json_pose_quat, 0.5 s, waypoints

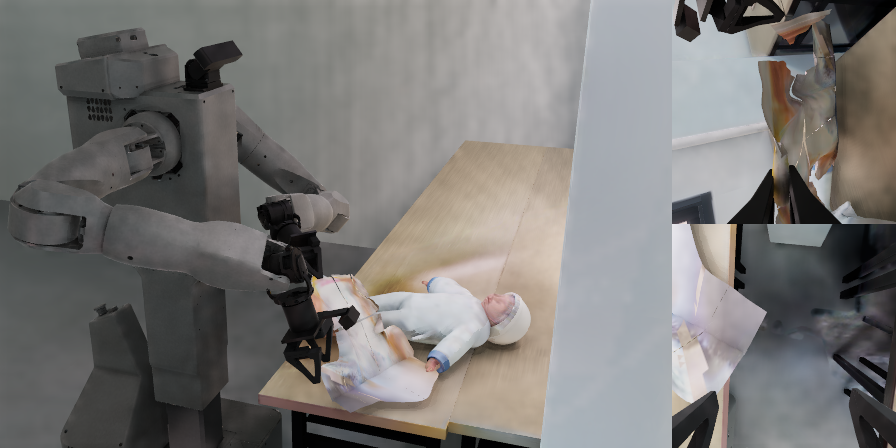R 574 -468 141, 32 4 -95, 10 -100 0, 79. L 480 -232 215, 71 -57 -41, -33 24 -91, 9. Base. Head 0 52. Camera 1011 -1623 881, -31 89 -34, 94 33 0
{"right": {"position": [0.574, -0.468, 0.141], "rotation": [0.010, -0.986, -0.048, -0.161], "gripper": 0.079}, "left": {"position": [0.480, -0.232, 0.215], "rotation": [0.229, -0.370, 0.754, -0.493], "gripper": 0.009}, "base": [0.000, 0.000, 0.000], "head": [0.000, 0.907]}

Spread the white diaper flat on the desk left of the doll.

{"right": {"position": [0.573, -0.468, 0.140], "rotation": [0.012, -0.986, -0.044, -0.158]}, "left": {"position": [0.481, -0.229, 0.213], "gripper": 0.000}}
